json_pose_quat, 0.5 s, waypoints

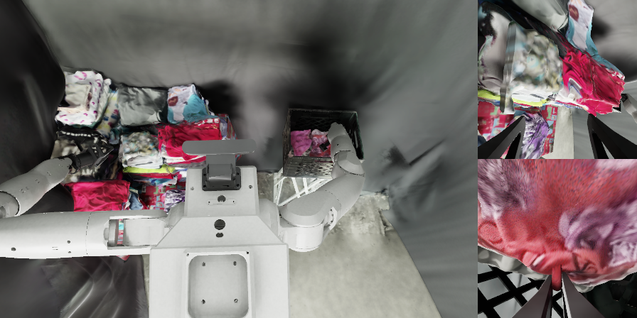R 636 -652 124, 16 -27 -95, 88 48 1, 9. L 450 541 435, 62 -56 -55, 9 -64 76, 65. Camera -185 -30 1525, 47 -2 -88, -4 -100 0
{"right": {"position": [0.636, -0.652, 0.124], "rotation": [0.141, 0.504, 0.848, -0.078], "gripper": 0.009}, "left": {"position": [0.450, 0.541, 0.435], "rotation": [0.384, 0.863, 0.176, 0.278], "gripper": 0.065}}

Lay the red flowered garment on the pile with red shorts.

{"right": {"position": [0.635, -0.648, 0.159], "rotation": [0.142, 0.505, 0.848, -0.078], "gripper": 0.000}, "left": {"position": [0.471, 0.468, 0.520], "rotation": [0.321, 0.880, 0.124, 0.327], "gripper": 0.090}}
